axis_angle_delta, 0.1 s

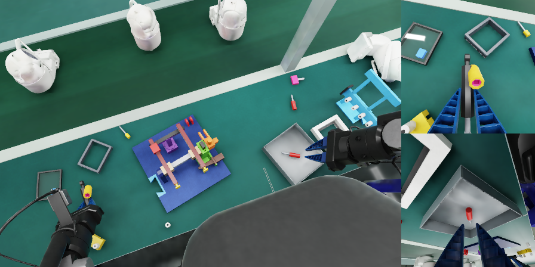R 246 -368 59, 26 42 -87, -85 53 0, 19. L 323 316 44, 67 -2 -75, 11 -98 13, 20. Camera 144 23 878, 31 -11 -94, -33 -95 0

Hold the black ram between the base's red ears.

right position: 0.0 0.0 0.0; gripper: 1.9
left position: 0.0 -2.5 1.3; rotation: -0.84 -0.21 -0.50 0.7; gripper: 0.0
